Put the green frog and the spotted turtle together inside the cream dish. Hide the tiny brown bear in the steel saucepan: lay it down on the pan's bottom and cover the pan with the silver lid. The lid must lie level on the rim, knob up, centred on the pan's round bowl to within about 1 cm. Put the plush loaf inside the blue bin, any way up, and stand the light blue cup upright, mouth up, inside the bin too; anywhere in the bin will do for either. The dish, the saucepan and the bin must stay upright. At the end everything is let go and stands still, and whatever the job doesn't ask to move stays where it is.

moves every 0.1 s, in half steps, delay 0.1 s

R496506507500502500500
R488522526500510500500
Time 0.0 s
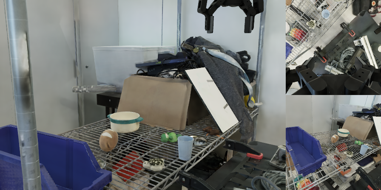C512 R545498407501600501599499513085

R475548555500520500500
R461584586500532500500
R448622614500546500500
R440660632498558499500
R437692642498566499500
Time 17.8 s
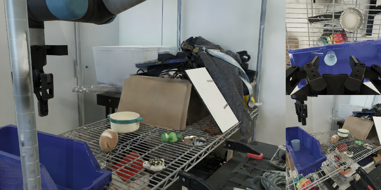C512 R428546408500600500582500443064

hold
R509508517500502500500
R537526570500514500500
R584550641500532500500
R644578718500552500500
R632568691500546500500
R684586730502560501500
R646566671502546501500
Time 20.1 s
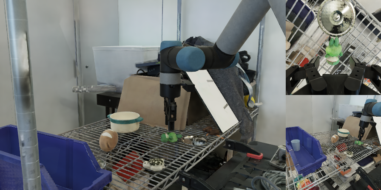C512 R520580482500600500505500400064

R508502502
R504502501
hold
hold
hold
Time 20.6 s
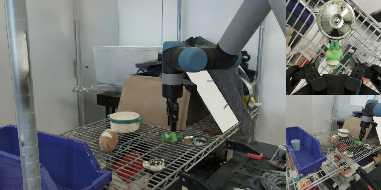C512 R522580482500600500503500400064

hold
R500518500500502500500
R500554500500510500500
R502572501500514500500
R502566499500514500500
R502550499498510499500
R501532498498506499500
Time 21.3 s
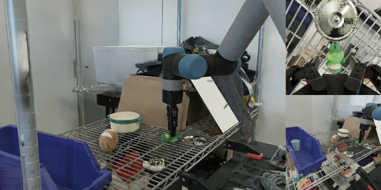C512 R522586483500600501499501400064

R501520498
R501512498
R501508498
R500506500
hold
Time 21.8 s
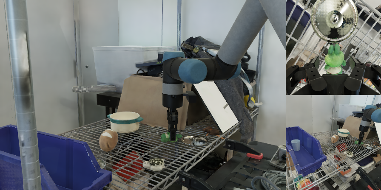C512 R522589482500600500497500400064

hold
hold
hold
hold
R500498500500500500460
R501500498500500500460
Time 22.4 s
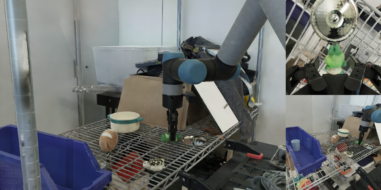C512 R522589482500600500497500400064

R501500498500500500460
hold
R500500500500500500460
R500500500500500500460
R500500500500500500463
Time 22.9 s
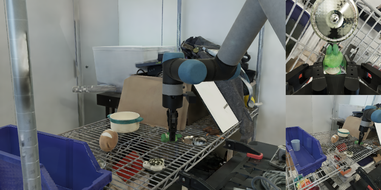C512 R522589482500600500497500400037

R500500500500500500463
R500478500502500501463
R500458500
R489422509506502500490
R478394518508504500490
R453374538513506500490
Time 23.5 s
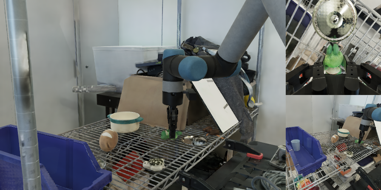C512 R522585483500600500497500400037

R433362555517508499490
R416366568519508500490
R406374576519510500490
R412394569515508498490
R420414561513506500490
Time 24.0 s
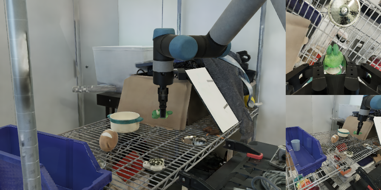C512 R512567491501600508493508401037

R443442543509504499490
R464466529504502499490
R479482514
R489492507
R493498502
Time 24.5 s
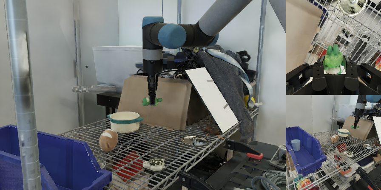C512 R505558497501599513491513401037

R496500501
hold
hold
hold
hold
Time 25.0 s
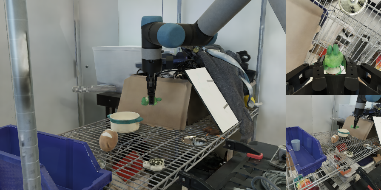C512 R504558497501599513490513401037

hold
R490502514502504499490
R461510545509514497490
R420522584517526493490
R379536615526536491490
R349548629532544491490
R345552622533544494490
R368546595528538496490
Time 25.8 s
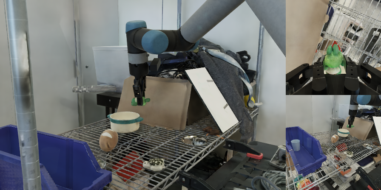C512 R491562510507597521478522405037

R407534564520526498490
R443522535513516500490
R469512518506508500490
R485506508
R494502505
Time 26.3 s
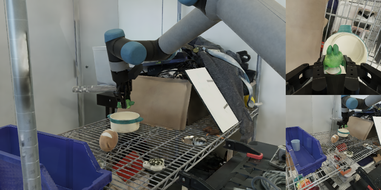C512 R477567520512595530466532412037

hold
hold
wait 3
R501534502
R505598506
R506632506
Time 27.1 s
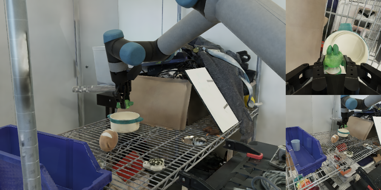C512 R477568520512595530466532412036

R506618506
R505586504
R504550501
R504526501
R502514501
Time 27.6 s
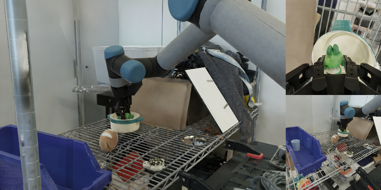C512 R477582521512595530466533412037

R502506501
hold
hold
hold
hold
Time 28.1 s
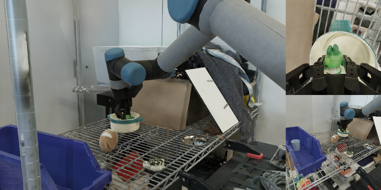C512 R478584521512595530466532412036

hold
hold
hold
hold
R500496500
R500496500
R500496500
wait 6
R500500500500500500516
R500500500500500500516
R500500500500500500516
R500500500500500500516
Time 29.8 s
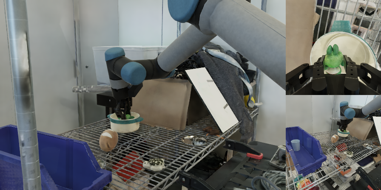C512 R478583521512595530466532412037

R500500500500500500515
hold
R500484500
R500468500
R500436500
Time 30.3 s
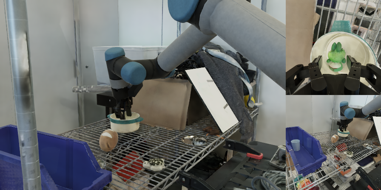C512 R478583521512595530466532412052

R500410500498498499500
R516380495495486496528
R530360490491476495528
R558352482488466492528
R581350475484460491528
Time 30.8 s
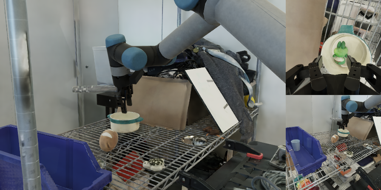C512 R480567520511595529472531409063

R602358469485458489518
R614368462485458489500
R617384461486462490500
R616398463486464490500
R600420466490472491500
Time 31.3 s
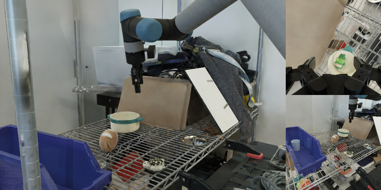C512 R493548516511596524491525404080

R586436472492476491500
R558458480495484494500
R537476488497490497500
R521488494
R509496497
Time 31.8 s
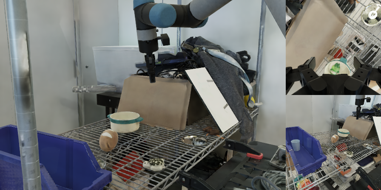C512 R505539512512597522503522402080

R505498497
hold
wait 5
R504502499501498498500
R521506500499492496500
R542514498498484493500
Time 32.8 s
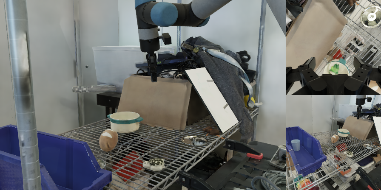C512 R506538512512597522504521402080

R571520495497474489500
R599528491496464484500
R624534484495456482500
R644540475494448477500
R655544466493442475500
